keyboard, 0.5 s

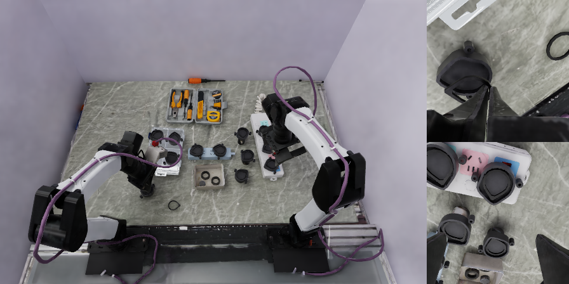R 225 812 458, 24 97 7, 33 -2 -94, 88. L -224 900 356, 35 93 7, 78 -26 -57, 3. Camera 953, 1 85 52, 100 -1 0

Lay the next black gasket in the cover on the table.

L> a1 f7 w1 x3
